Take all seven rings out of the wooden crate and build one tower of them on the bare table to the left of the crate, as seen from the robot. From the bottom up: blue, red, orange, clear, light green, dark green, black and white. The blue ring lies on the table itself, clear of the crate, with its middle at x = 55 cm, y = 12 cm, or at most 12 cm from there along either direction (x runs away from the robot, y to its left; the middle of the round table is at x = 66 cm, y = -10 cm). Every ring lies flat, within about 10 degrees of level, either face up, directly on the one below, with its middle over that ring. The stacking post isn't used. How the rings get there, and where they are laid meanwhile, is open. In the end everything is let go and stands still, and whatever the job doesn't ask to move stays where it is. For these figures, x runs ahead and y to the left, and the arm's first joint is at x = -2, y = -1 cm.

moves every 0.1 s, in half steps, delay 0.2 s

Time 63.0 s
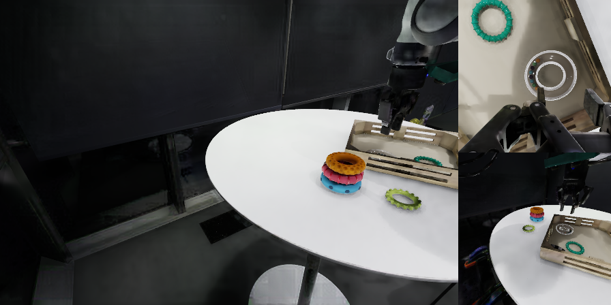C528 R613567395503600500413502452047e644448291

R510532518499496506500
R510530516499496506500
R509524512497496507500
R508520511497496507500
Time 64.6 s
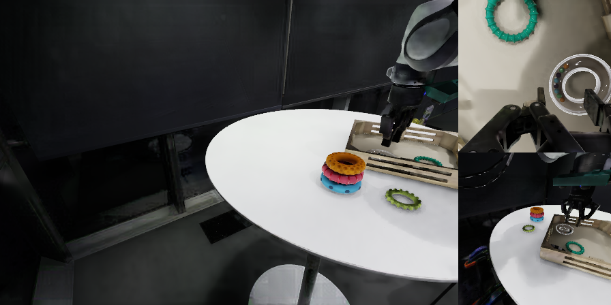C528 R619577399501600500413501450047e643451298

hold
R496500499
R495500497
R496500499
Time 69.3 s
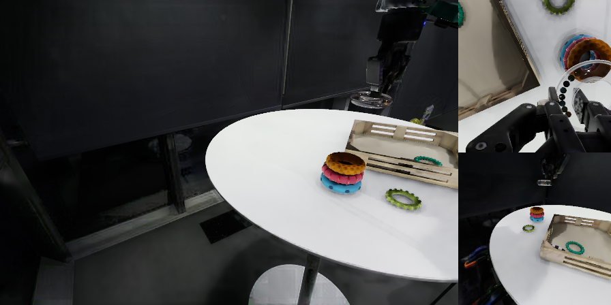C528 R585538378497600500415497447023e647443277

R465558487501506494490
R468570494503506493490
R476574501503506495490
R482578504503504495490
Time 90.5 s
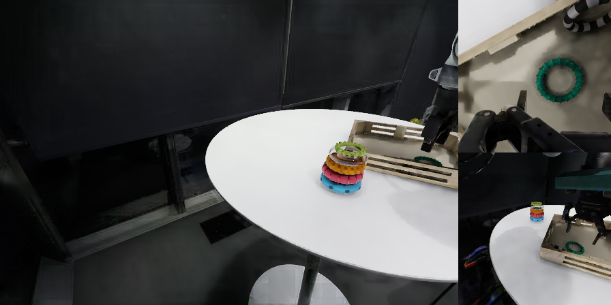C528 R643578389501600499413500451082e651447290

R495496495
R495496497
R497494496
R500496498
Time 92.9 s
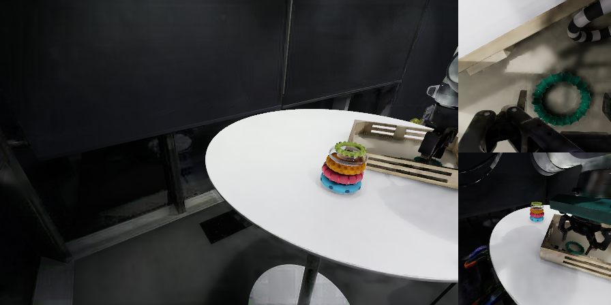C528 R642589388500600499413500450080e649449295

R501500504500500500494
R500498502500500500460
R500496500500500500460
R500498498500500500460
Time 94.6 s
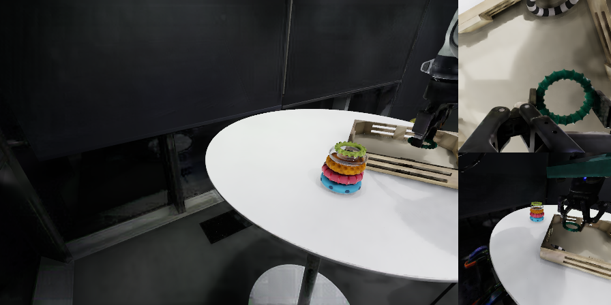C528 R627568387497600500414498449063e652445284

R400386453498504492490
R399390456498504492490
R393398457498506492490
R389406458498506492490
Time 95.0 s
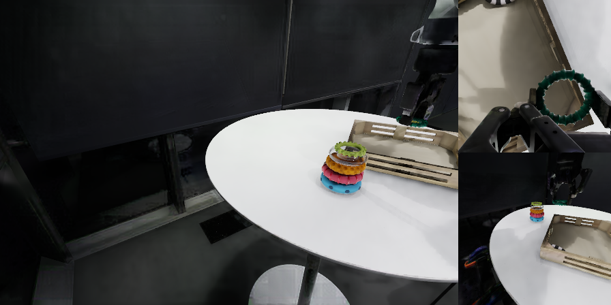C528 R609550381497600500414497448063e652442275

R398428462498506492490
R408446468498506492490
R419462472498506492490
R443476481498506492490
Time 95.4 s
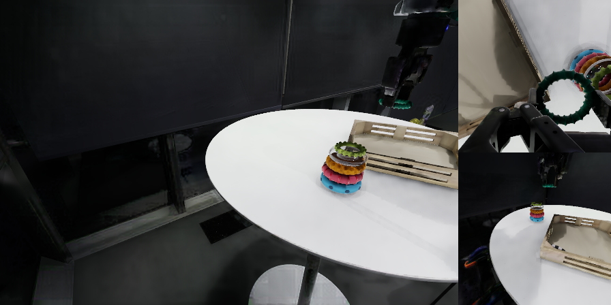C528 R591538375497600500415498448063e651442272

R443502483496506493490
R439524484496506493490
R431538482496506493490
R444534485499506494490
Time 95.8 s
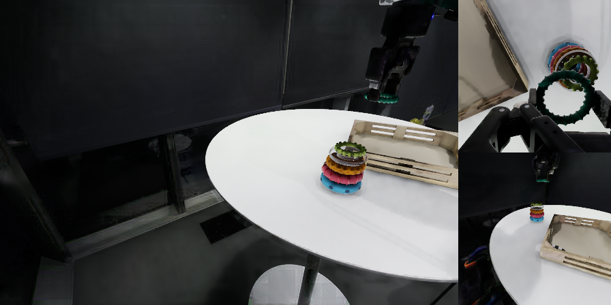C528 R581536371497600500415498448063e649442273

R454550493501506496490
R467560501501506496490
R476566503502506498490
R482566500502506498490
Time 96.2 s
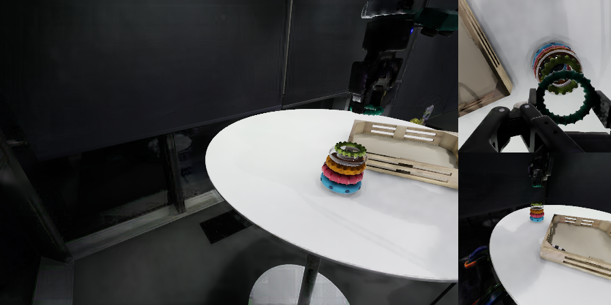C528 R574542369499600499415498448063e645443276

R485552497502506498490
R491542496502506498490
R493534495504506497490
R497530496504506497490
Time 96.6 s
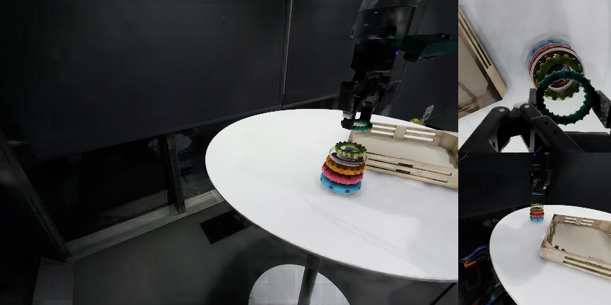C528 R571551369499600498415498448063e642445280

R499528494504506497490
R499526496504506497490
R499524496504506497490
R499524496504504497490
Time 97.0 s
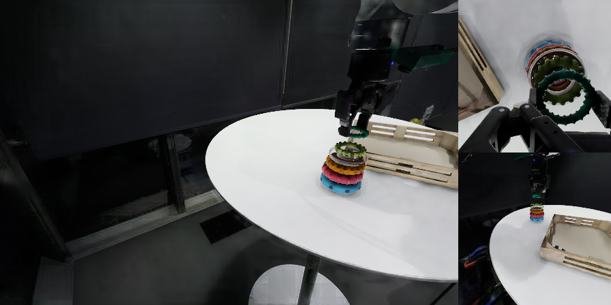C528 R571555369499600498414498448063e641445281

R499524496
R499518496
R501512496
R502508498502504498490
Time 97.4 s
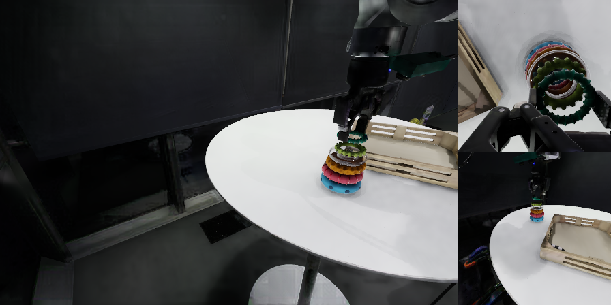C528 R570558369499600498414498449063e640446282

R502504498502504498490
R502504498504504497490
R502504498504504497490
R502504498
R504504499
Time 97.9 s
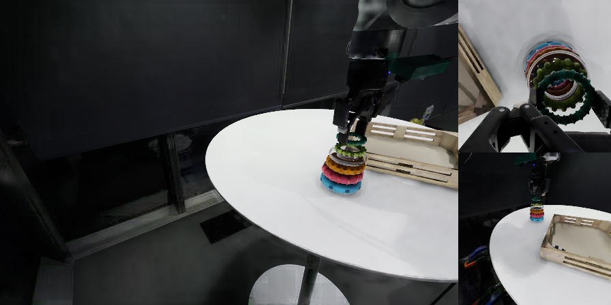C528 R570558369499600498414498449063e640446282

R504502501
R505500503
R505498503
R502498502
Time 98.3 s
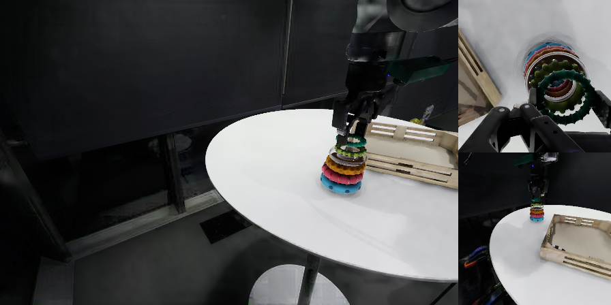C528 R570559368500600500413500450063e640446282

hold
hold
hold
R502500498
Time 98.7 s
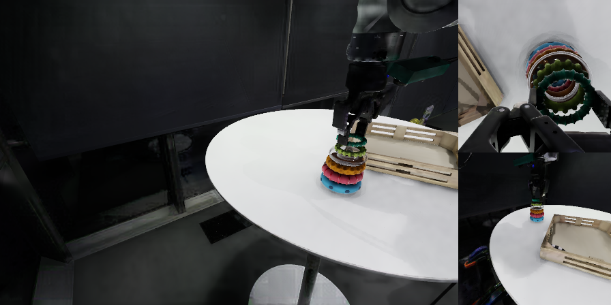C528 R570559369500600500413500450063e640446282

R505504495
R505508495
R505512495
R504512497
R502510498
R502506500
R500504500
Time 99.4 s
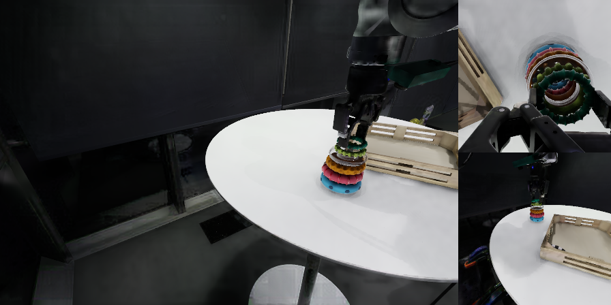C528 R571561368500600500413500450063e640446282

hold
hold
R500502502498500500517
R500502502498500500517
R500502502498500500517
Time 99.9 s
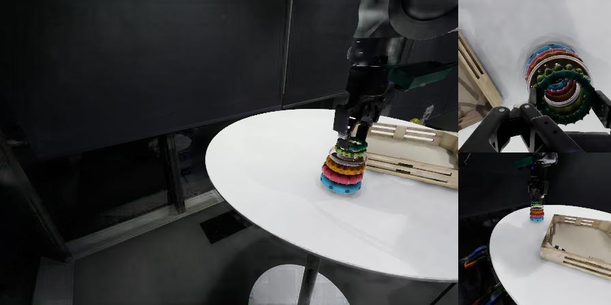C528 R571561368500600500413500450063e640446282

R500502500498500500511
R500480500
R500460500
R522428506491496496500
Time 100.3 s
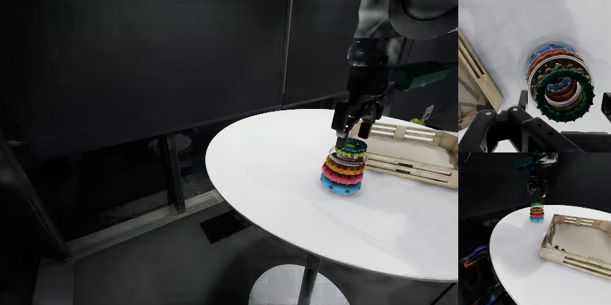C528 R571561368500600500413500450080e640446282

R545398511484492491500
R572410520477486486491
R587432527472482485491
R592462528470482486494
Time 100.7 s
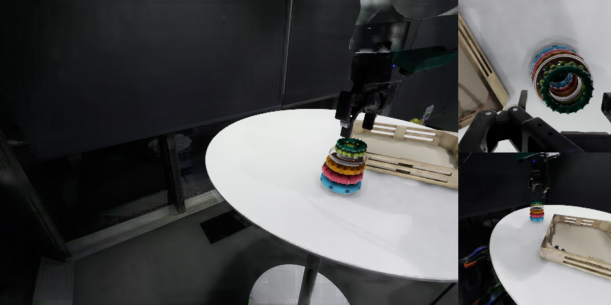C528 R575551369504600496414501449078e641445281

R590490528466480485495
R588508531464478483495
R574514530468480484500
R574522532468478482495
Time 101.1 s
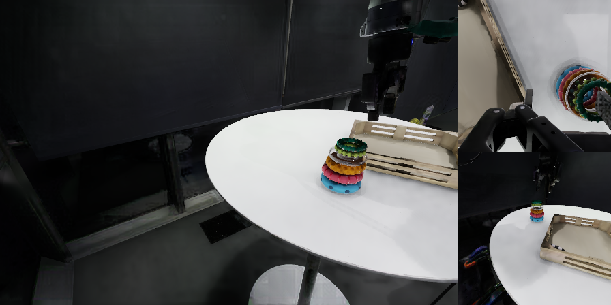C528 R590547372512598483418500442065e642446285

R576524529466478483495
R565520525468480484500
R569522527466480485495
R573524528466478483495
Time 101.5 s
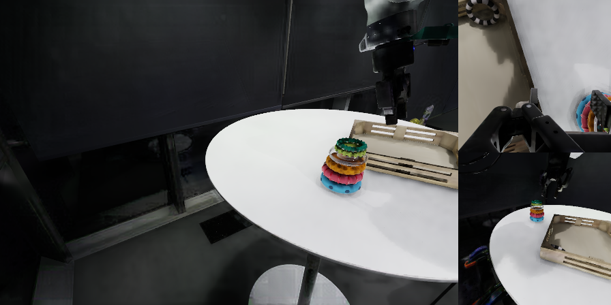C528 R602551375522593470424498436060e638450293

R565520525469480486500
R566526525468480484495
R570530524466480485495
R561526520469482486500
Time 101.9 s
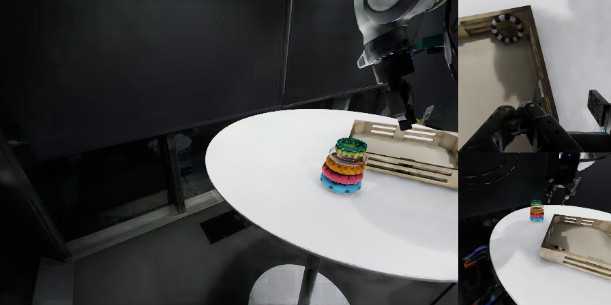C528 R613556378533586460429494430054e635456302

R565532519467482487495
R569536518466480485495
R565532517469482486500
R566538513469482486495
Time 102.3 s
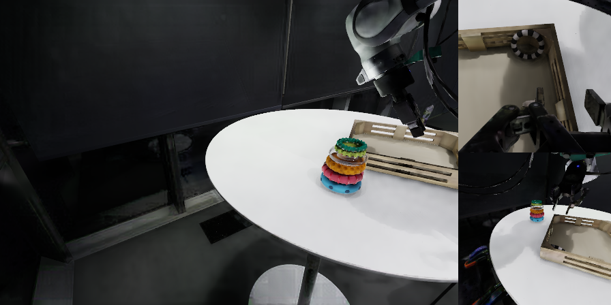C528 R623562379543576452435490425045e633462309

R568540510467484487495
R567540508469484486500
R546528507476488491500
R537526502478490492495
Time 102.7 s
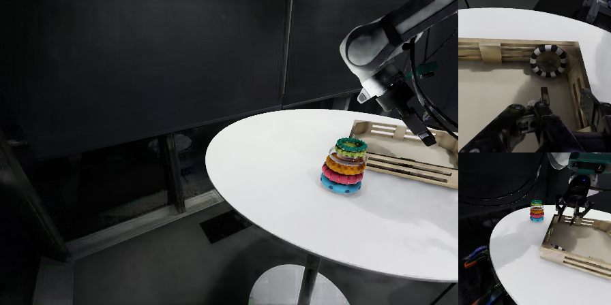C528 R634569380554566447440485421040e630469316

R530520498480492494495
R528516496483492495500
R526516497483494495500
R523512495485496497500
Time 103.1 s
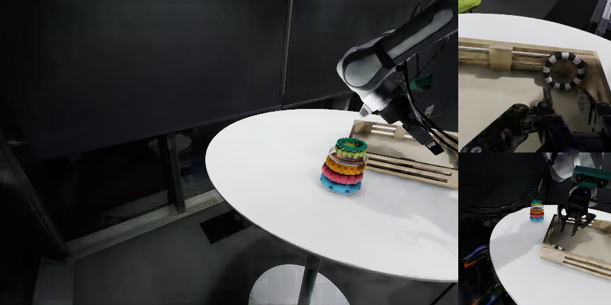C528 R639574380559559445443482420035e629474320

R520508496487496499500
R518506496487496499500
R518504496487496499500
R518504496487498499500
